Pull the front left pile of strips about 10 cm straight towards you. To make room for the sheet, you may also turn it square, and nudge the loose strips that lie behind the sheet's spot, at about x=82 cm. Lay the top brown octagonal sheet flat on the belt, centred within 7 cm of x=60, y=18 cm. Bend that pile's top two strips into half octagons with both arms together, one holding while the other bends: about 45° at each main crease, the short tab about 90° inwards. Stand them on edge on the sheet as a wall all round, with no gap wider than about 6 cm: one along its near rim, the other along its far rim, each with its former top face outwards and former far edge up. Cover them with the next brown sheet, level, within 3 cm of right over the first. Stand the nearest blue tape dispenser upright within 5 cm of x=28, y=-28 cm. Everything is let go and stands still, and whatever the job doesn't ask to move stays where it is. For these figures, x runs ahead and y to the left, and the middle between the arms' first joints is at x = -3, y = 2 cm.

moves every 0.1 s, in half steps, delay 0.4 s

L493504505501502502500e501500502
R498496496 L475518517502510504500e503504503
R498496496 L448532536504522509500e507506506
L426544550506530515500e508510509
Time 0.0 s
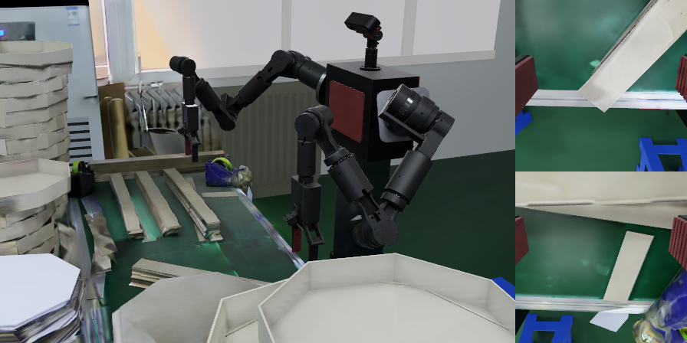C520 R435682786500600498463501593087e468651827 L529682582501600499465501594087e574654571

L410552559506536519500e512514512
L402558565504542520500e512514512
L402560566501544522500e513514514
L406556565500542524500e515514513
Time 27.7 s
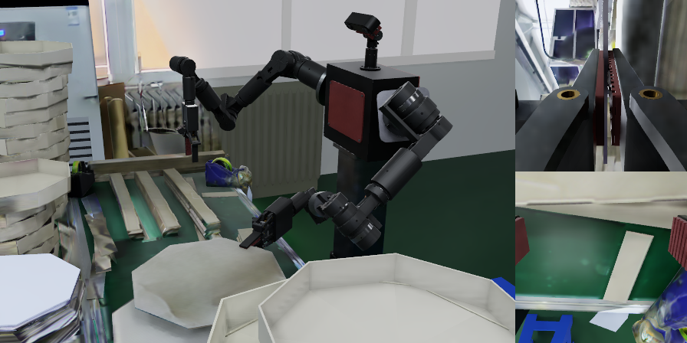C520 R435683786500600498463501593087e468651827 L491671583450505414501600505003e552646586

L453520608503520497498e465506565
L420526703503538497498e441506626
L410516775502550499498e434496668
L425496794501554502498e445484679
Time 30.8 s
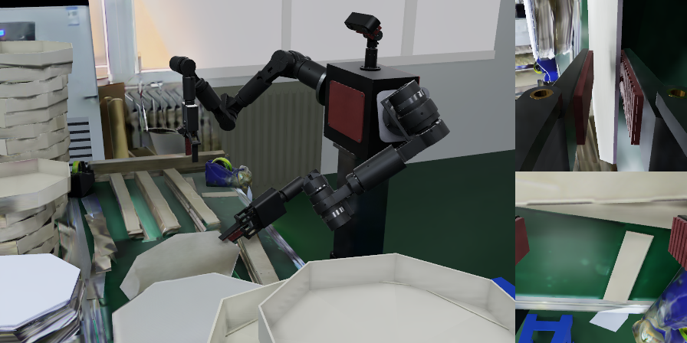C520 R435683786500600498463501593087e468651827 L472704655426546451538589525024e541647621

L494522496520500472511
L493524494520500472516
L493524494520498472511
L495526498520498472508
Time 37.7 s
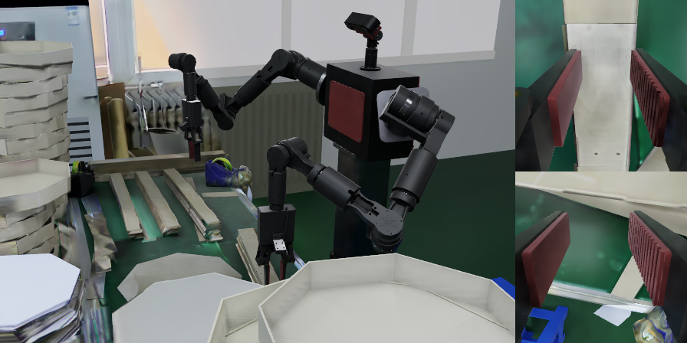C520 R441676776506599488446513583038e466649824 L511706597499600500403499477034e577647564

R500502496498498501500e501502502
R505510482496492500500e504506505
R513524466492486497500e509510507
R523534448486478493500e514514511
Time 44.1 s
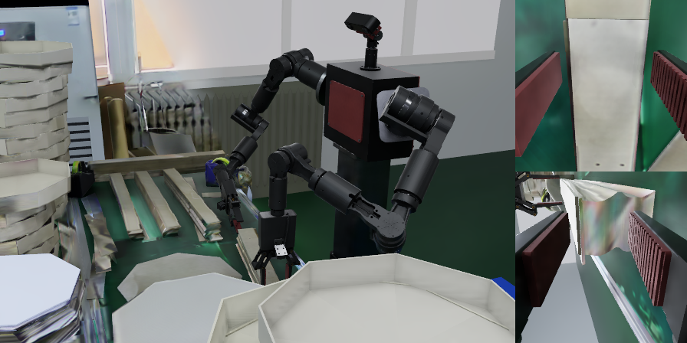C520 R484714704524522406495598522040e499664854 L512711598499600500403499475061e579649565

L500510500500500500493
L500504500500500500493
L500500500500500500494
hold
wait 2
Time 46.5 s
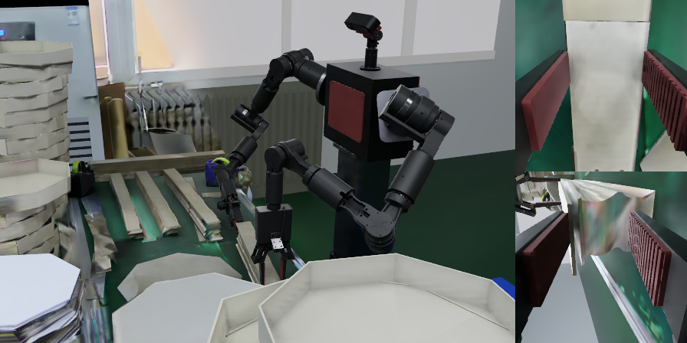C520 R484714704524522406495598522040e499664854 L509711608499600500403499475049e572651571

R500496500500500500460 L497500514
R500492500498500501460 L500500504
R500486500497500499471 L500500500500500500517
R500484500499500498491 L500500500500500500517
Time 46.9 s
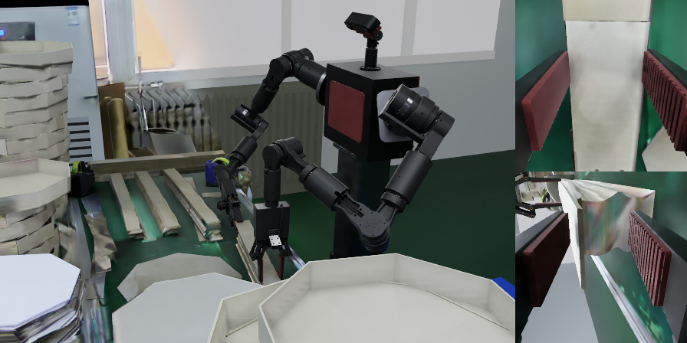C520 R484714704524522406495598522040e499664854 L508711613499600500403499475049e570653574

R500480500500500500495 L500496500500500500532
R501478502498500501500 L500494500500500500523
R499486503 L498496501500500500516e499510513
R499488503497500499500 L499504498500500500507e506514513
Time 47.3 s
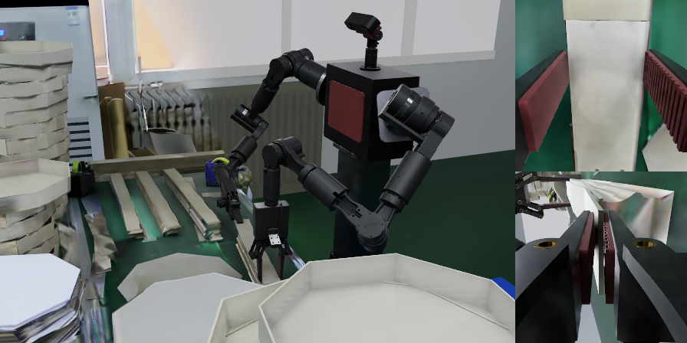C520 R484709703525520405495598519005e499664855 L508711613499600500403499475061e569654576

R500484500496500500500 L502512499
R500484500496500500500 L503514497
R500484500497500497498 L502512495
R500486500497500499498 L500510496
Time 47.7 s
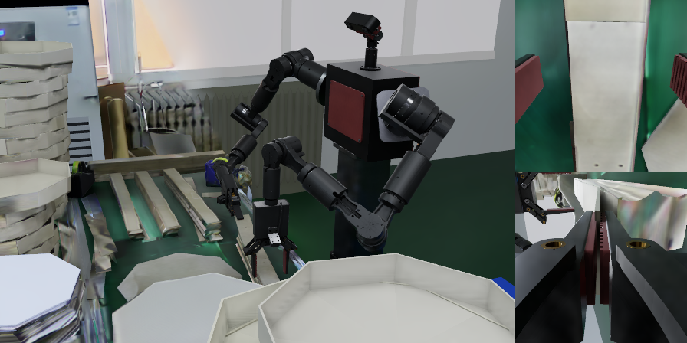C520 R484706703524519405496598518002e499663856 L507710613499600500403499475083e570655576

R500488500496500500498 L501510497
R500488500 L501510497503500501500
R500488500497500499498 L501508497
R500490500496500500498 L501508497503500501500
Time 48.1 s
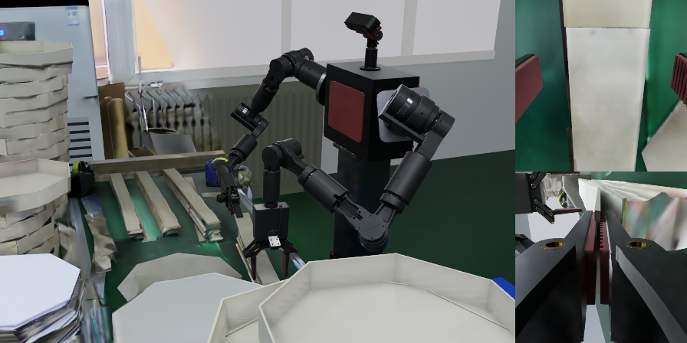C520 R484704704524517405496599517002e499663856 L508712613499600500403499475083e571655577

R500492500 L501506497
R500490500497500497498 L501504497503500501500
R500492500 L501504497
R500494500497500499498 L501504497502500499500
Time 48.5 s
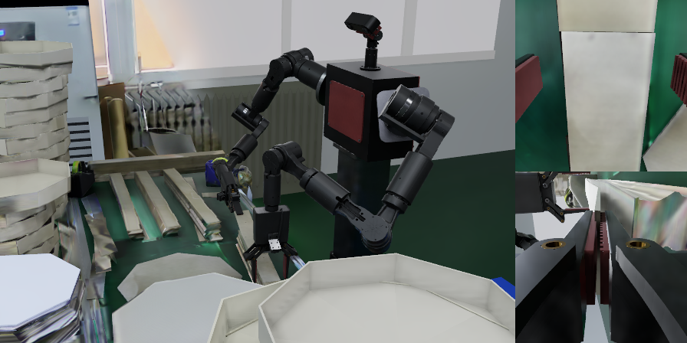C520 R484701704525514404496599513002e500663856 L508714613498600502403499475083e573656576

R500494500 L502504499502500499500
R500494500 L500504500503500501500
R500494500497500499498 L500504500
R500494500 L501504497503498501500
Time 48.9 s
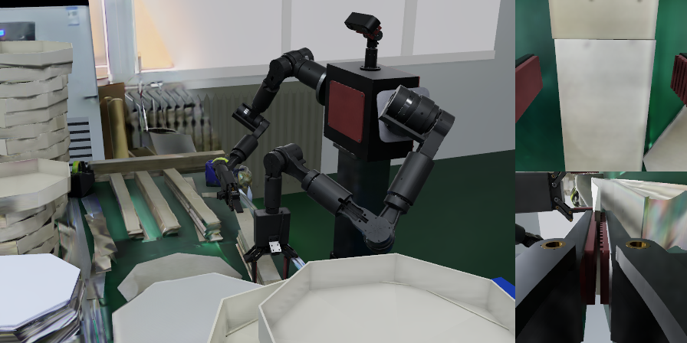C520 R484700704525512404497599512002e501664856 L508715612498600503403499476083e574656576

R500496500
R500496500498500501498 L501504497e504506505
R500494500496500500498 L500504500502502499500
R500494500 L500504500
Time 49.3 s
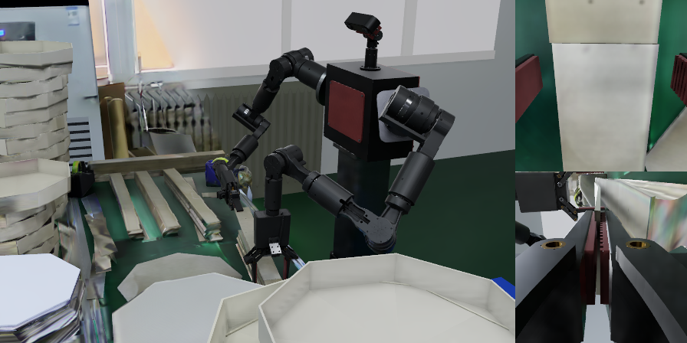C520 R484699703525511404498599510002e501664856 L508716612498600505403499475083e575657575

R500496500 L499504498503500501500
R498494501
R500496500 L502502499
hold
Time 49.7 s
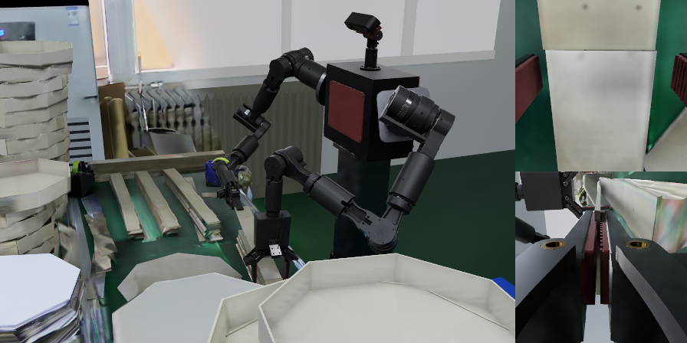C520 R484698703525509404498600508002e502664856 L508716611498600505403499475083e576657575

hold
hold
hold
R500500500488498542498
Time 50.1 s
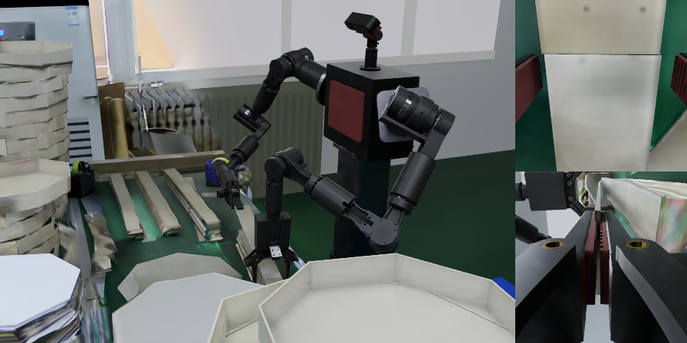C520 R484697703525508404498600508002e502665856 L508717611497600506403499475083e577657575

R500500500477494587498
R500500500474494596498
R498500501475494598500
R497500499475494598500
R497500499475492598500
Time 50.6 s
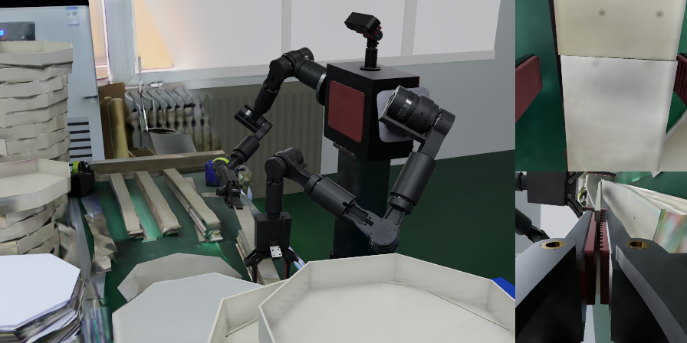C520 R484697704525508403466594499001e505666855 L508717611497600507403499475083e577657575

R499498498479494581500 L498488501
R499498498482496564500 L497476499
R500500500484496559498 L497472499
R500500500489496540498 L496478502
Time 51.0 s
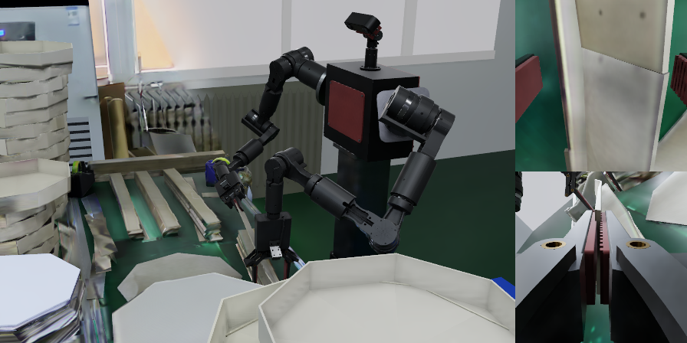C520 R484697703525508403412543481002e511670851 L508717611497600507403499475083e577657575

R498502501497500514498 L496478502500500500481
L496474500500500500481
L496470500500498500484
L496470500
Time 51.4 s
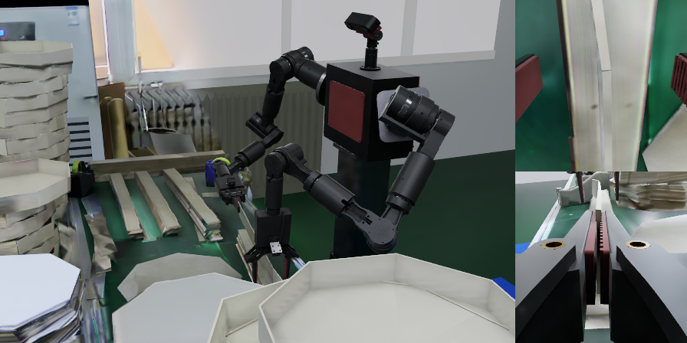C520 R485697703525507403403501475002e515672849 L508713611498600507403499476083e575656575

L496472500500500500505
L498484501500500500460
L498494501500500500460
L500500500500500500460
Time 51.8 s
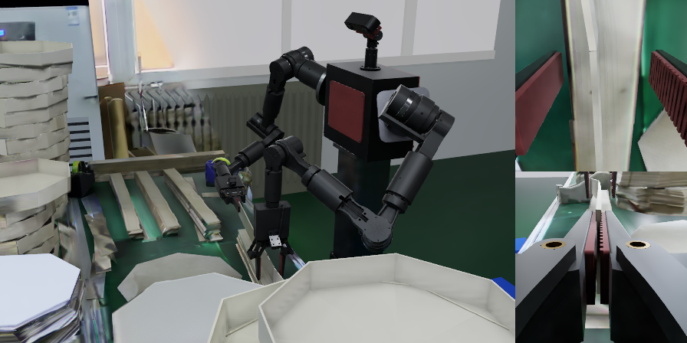C520 R485696703525507403403500475002e515672849 L508708611498600507403500475060e573655575

L500500500500500500466
L500500500500500500485
hold
hold
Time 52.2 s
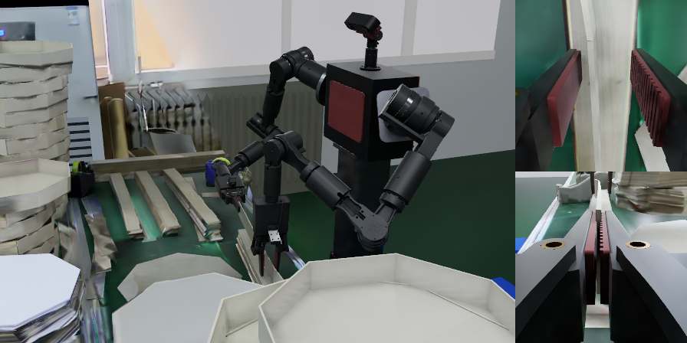C520 R485697703525507403403500475002e515672849 L507705611498600507403499475015e571654575

hold
R511466495497490497499 L511458495498510501498
R522432490495480498499 L522416490494518501498
R525420487493474499499 L521394489492524501498
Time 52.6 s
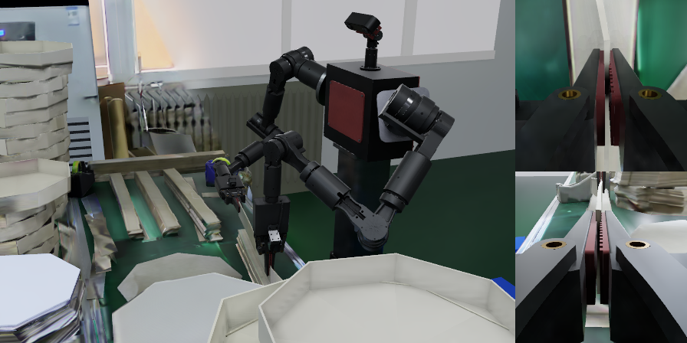C520 R485697703525508403403499475002e515672849 L507705612498600507403500475002e570654575

R525420487493474499499 L520394491492526501498
R525426487495470498499 L517404495494530501498
R527432486495468498499 L514414498496534500498
R523456488497470497499 L508446503497536499498
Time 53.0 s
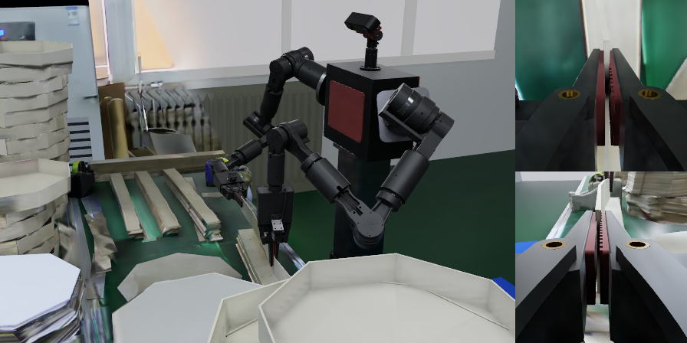C520 R488687702535505406406500465002e508671846 L511692611499600504401500486002e565650574

R521480489499470498499 L501476508498538501498e489464479
R518494490500472500499 L495494513501536502498e496468476
R516496491500474500499 L493498514500536500498
R513496494502478499498 L486498517500534500498
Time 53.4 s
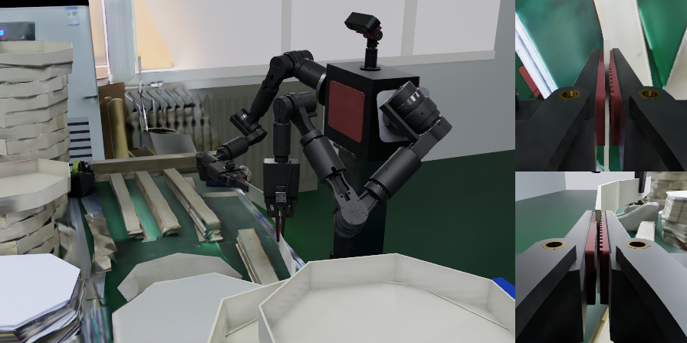C520 R493674699554500416416499446002e494667838 L515676610500600500400500510002e557643573

R511496495502480499498 L480500520500532500498
R507498497499486498498 L487500515500522500498
R505498496499490498498 L486500513498518501498
R504500498502490499498 L481500517500524500498e486484502
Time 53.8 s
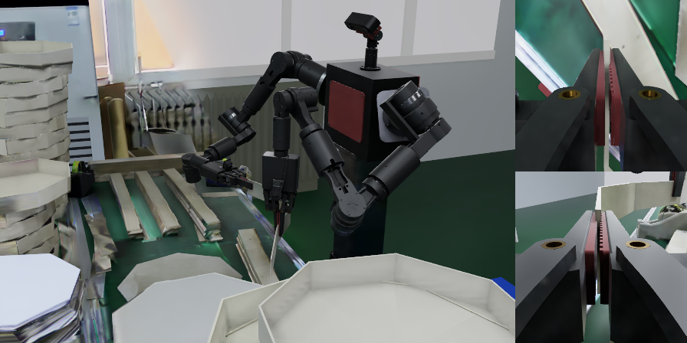C520 R496673698568501427427499432002e484663826 L513675614499600501407499536002e554638572

R504500498502488499498 L479498518500526500498e484482503
R504498498502492499498 L479498516500522500498
R504498500502494499498 L477500517500520500498
R503500501499494498498 L475500517500520500498
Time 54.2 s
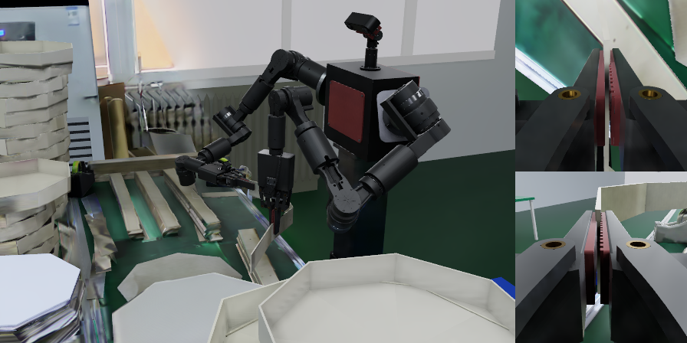C520 R497674698574500433433499426002e480661818 L510675617500600501414499551002e551636573

L480498513500516500498
L490498507500508500524
L496500502500502500524
L500500500500500500521
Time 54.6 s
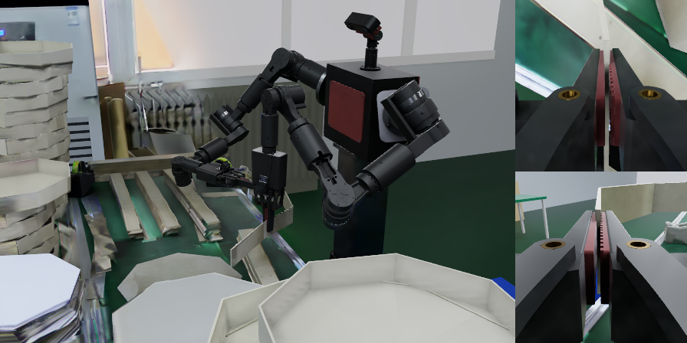C520 R497673697577501437437499423002e478659814 L506675620500600501422500562002e549634574

L500500500500500500506
hold
hold
hold
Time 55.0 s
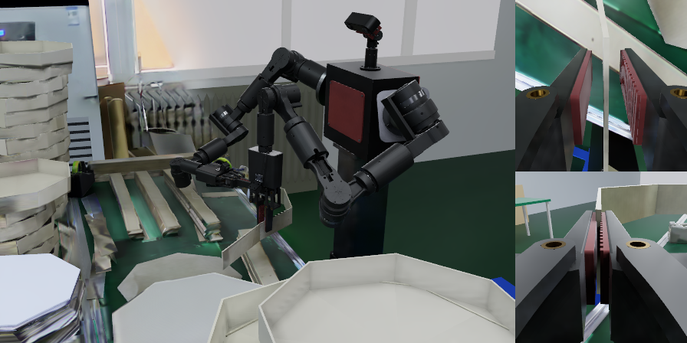C520 R497673697578500438438501422002e478658812 L504675621500600500425500566022e547633576

L492500492
L484500483
L482500478
L481500476
L480500478
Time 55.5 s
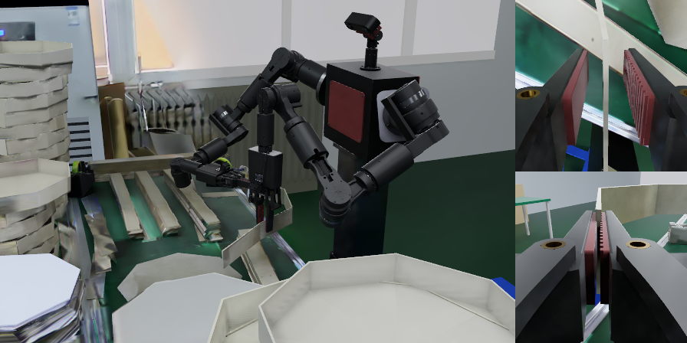C520 R497673698578500438438500422002e478658812 L504675621500600500426500567025e547633575

L480500478
L480500478
L482500479
L487498486
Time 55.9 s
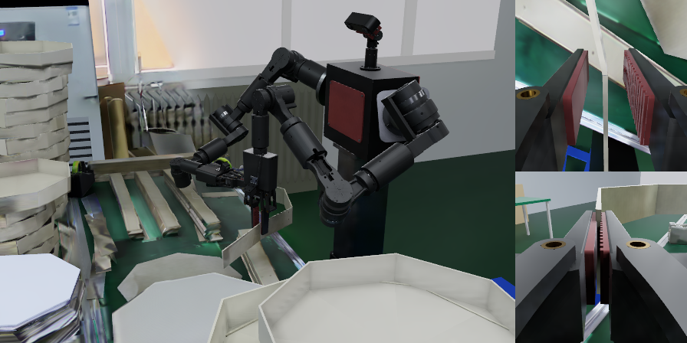C520 R497673698578500438438500422002e478658812 L500675616500600500426500567025e547631574

L495498493498500501475
L499500498500500500475
L500500500500500500484
hold
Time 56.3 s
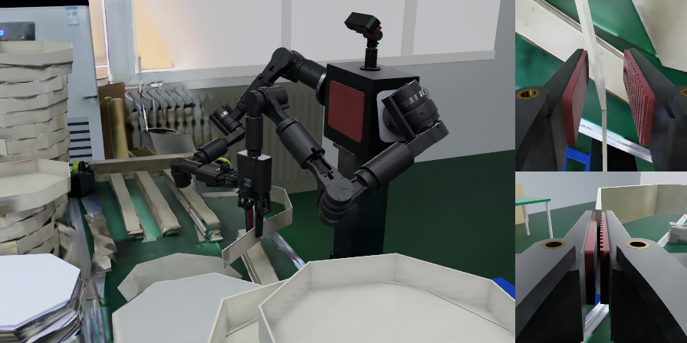C520 R497673698578500438438500422002e478658812 L497675612500600500426500567025e548630573

hold
hold
R500500500500496500498 L508500503500516500498
R500500500500492500498 L514500507500530500498
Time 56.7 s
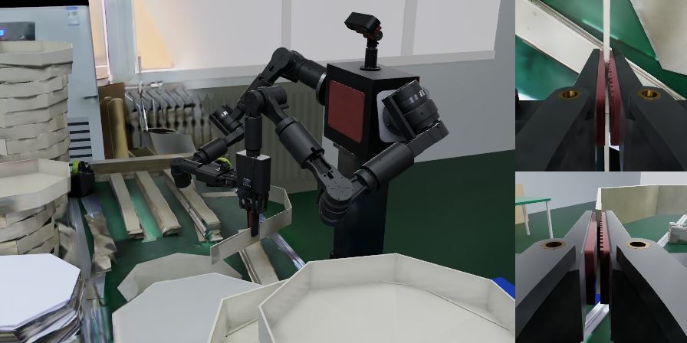C520 R498673698578500438438500422002e478658812 L496675612500600500426500567002e547630573

R501502502502492499498 L517500508500534500498
R500498500502492499499 L514500507500532500498
L509500505500520500498
R500500500502496499499 L509500505501518502498
R500500500500494500499 L511500504501522502498
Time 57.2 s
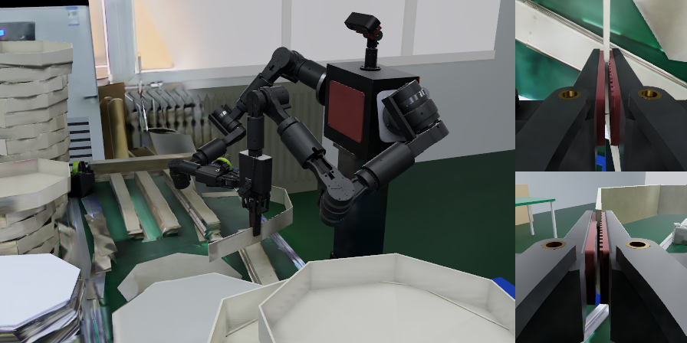C520 R498674698580500440440500420002e477657810 L498675613500600500436500577002e548630572

L511500504500522500498
L506500504500514500498
R501498502500496500499 L506500504500512500498
R501500502500494500499 L507500506500514500498
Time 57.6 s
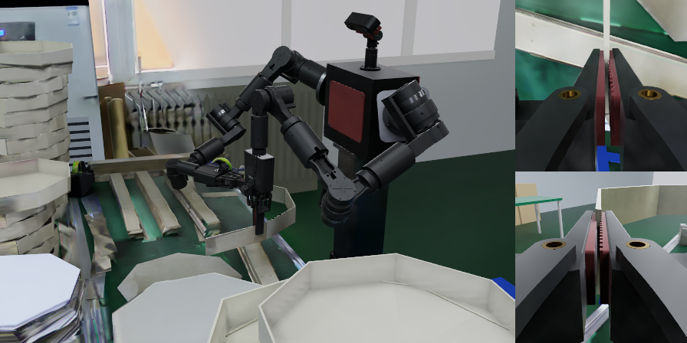C520 R497674698582500443443500418002e476655806 L500675614499600500451500587002e549630571

L507498506500514500498
R502500499500496500499 L506498504500512500498
L506500504500512500498
L505500502500510500498
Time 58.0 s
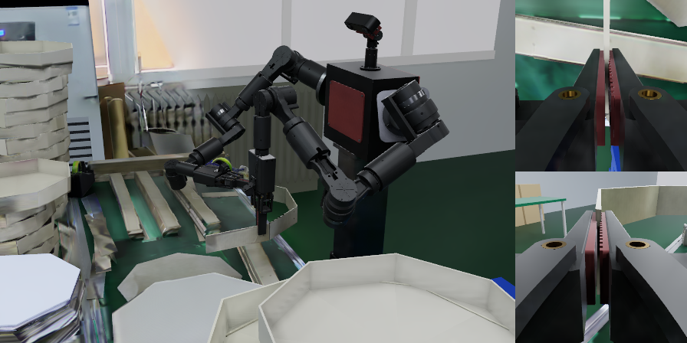C520 R498674698583500445445500417002e475654804 L502675615500600500461500592002e549630571

R500498500500496500499 L505498502500508500498
L503498503500506500498
L503498503500506500498
R500498500 L503498501500508500498
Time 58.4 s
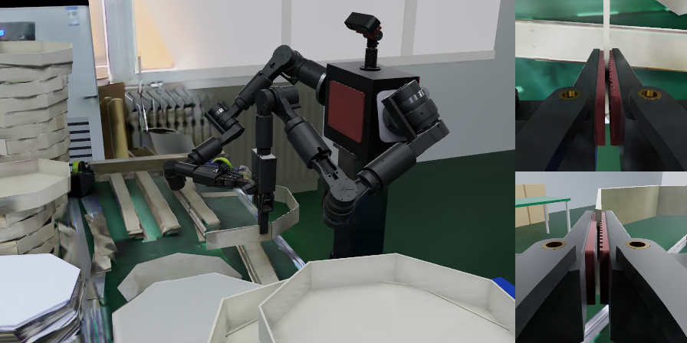C520 R498673698584500446446500416002e474652801 L503675616500600500470500595002e550630571

R500496500500496500498 L503498501500508500498
R500496500 L503496503500506500498
L503496503500506500498
R500496500 L503496503500508500498
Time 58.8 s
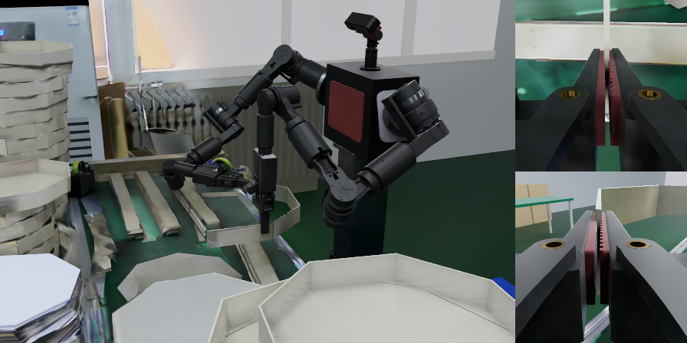C520 R498673698585500447447501415002e474651800 L504675616500600500474500597002e550630570

R500496500 L505498502500508500498
R498496501498498501499 L505498502500506500498
R498496501 L503498501500506500498
hold
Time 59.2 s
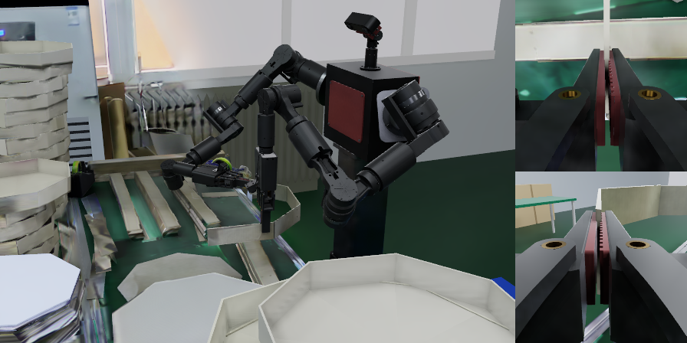C520 R498672698586500449449501414002e473651798 L505674617500600500480500598002e549630570

hold
hold
hold
hold
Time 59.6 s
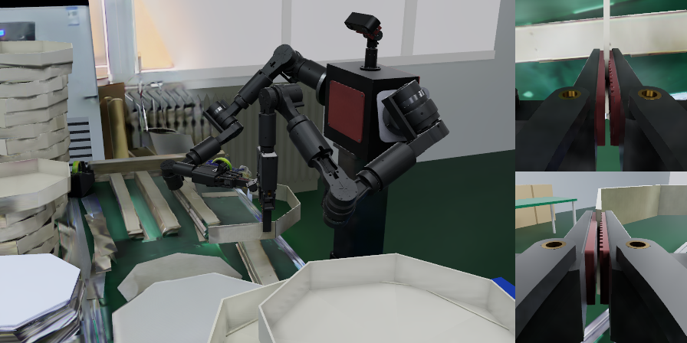C520 R498673698586500449449500414002e473650798 L506674617500600500484500599002e549630570

L500500500500500500524
L501500502500500500524
L500500500500500500521
L500500500500500500507
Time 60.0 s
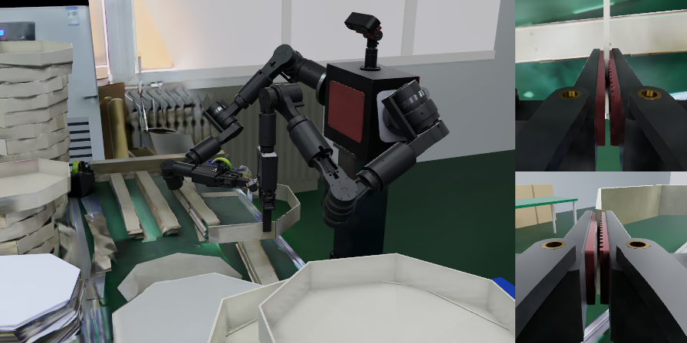C520 R498672699586500449449500414002e473650798 L506674617500600500484500599002e549629570

hold
hold
hold
R506500499 L488500498500500496500
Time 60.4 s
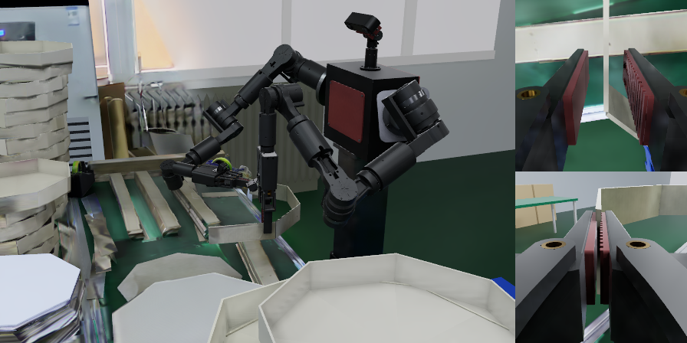C520 R498673699586500449449501414002e473650798 L506674617500600500484500599024e549629571

R511500500 L478500494500500491500
R513500501 L471500493502498490500
R513502501 L472500495502498488500
R513500501 L472498495502500488500
R511500500 L476498495502500490500
R509500500 L476498495502498490500
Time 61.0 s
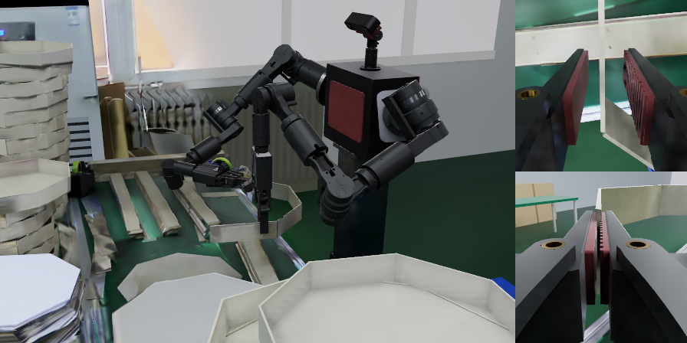C520 R499672698586500450450500414002e474651798 L502674616505600501484500599024e547627572

R512500502 L473500494502500490500
R513500501 L472498495502500488500
R513502501 L472498495502498488500
R513502501 L472498495502498488500
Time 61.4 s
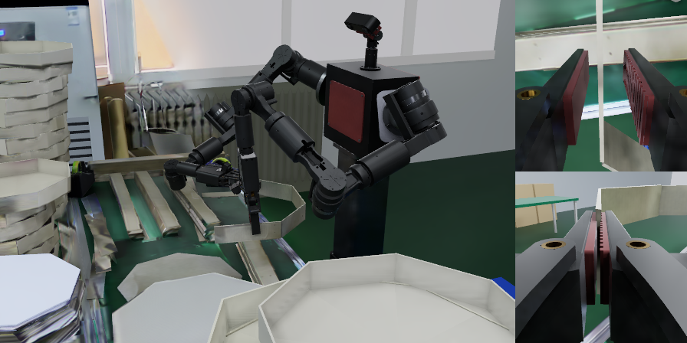C520 R502672698586500450450500414002e475653800 L497674615512599503484499599024e542624576

R511500500 L476500495500498491500
R509500500 L476500495500500491500
R511500500 L474498496502500490500
R513500501 L472498495502498488500
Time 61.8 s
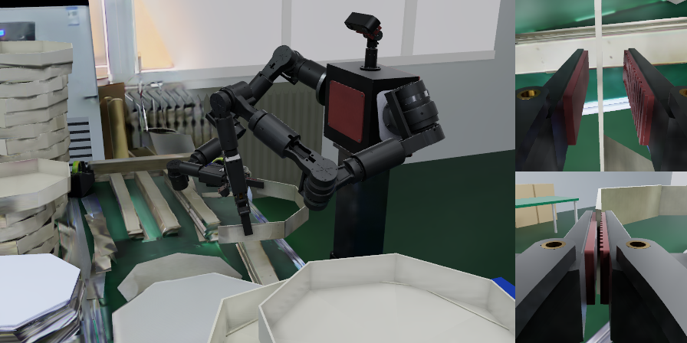C520 R505672698586500450450500414002e476654802 L491674613521598504484499599024e537620580

R513500501 L472498495502498488500
R512500502 L472498495502498488500
R509502500 L477498497500498491500
R506502499 L487498499498498496476
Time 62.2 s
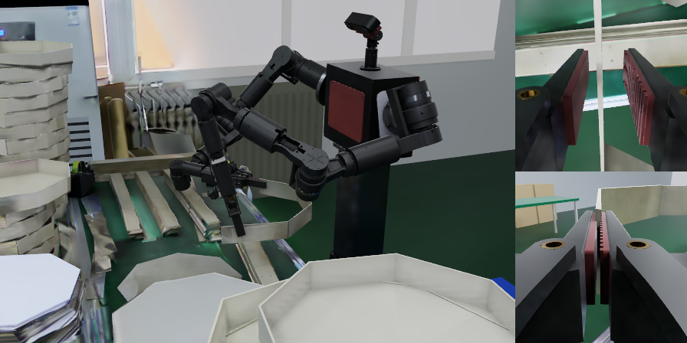C520 R507672698586500450450500414002e477656803 L486674612528596505484499599024e532614586

L496498502499500498476
L500500500500500500484
hold
hold
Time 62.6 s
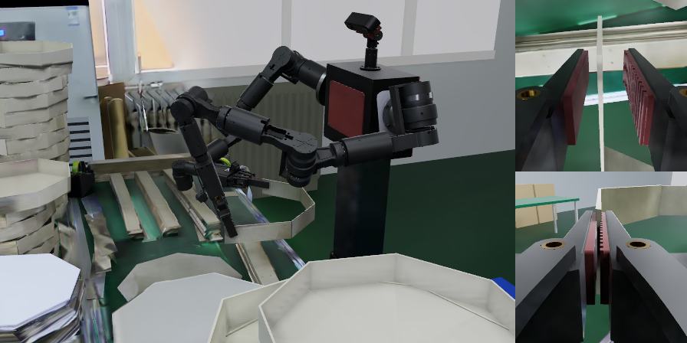C520 R509672698586500450450500414002e478656805 L482674611533594506484500599016e527609593

hold
L499500503500516500499
L499500507500532500499
L500500509500538500499
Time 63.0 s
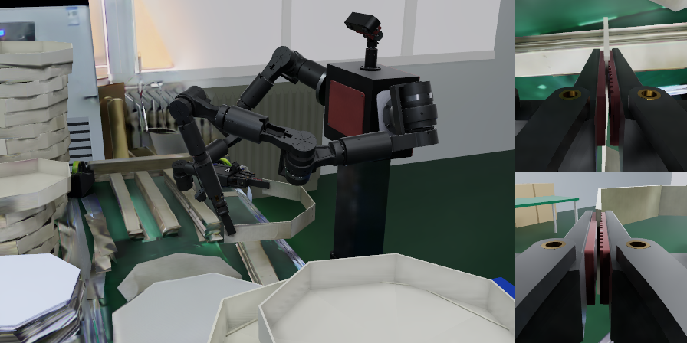C520 R509672698586500450450500414002e478657805 L482673611533594505484500599002e527608595

L500500509500538500499
L501500506500536500499
L501500506500536500499
L501500508498536501499
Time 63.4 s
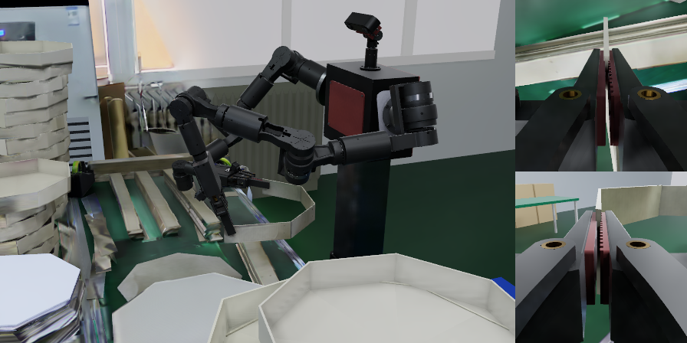C520 R509672698586500450450500414002e478657805 L482674612534594500502499600002e526608597

L501500508498538501499
L501500508500538500499
L503500507500536500499
L505500507500538500499
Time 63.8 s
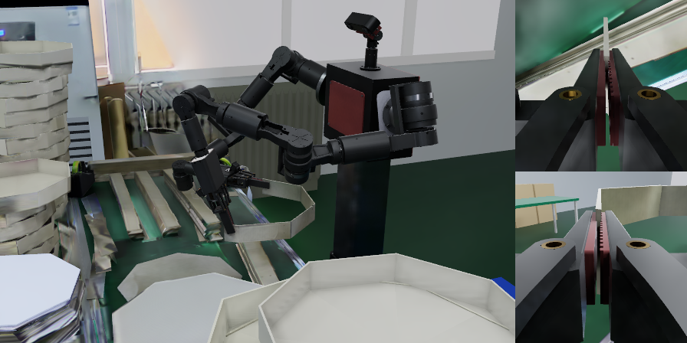C520 R509672698586500450450500414002e478657805 L482673613532594491529500596002e525609599

L503500507500538500499
L504502505498536501499
L504502505498536501499
L506500504500538500499
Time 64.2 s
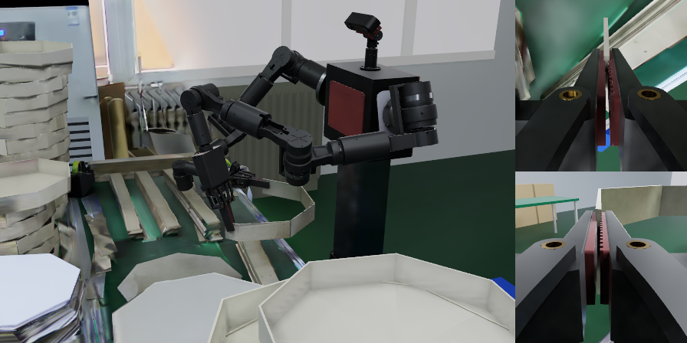C520 R509672698586500450450500414002e478657805 L482673615528594482554500584002e525610600

L506500504500536500499
L505500502500536500499
L505500502498536501499
L507500501498536501498
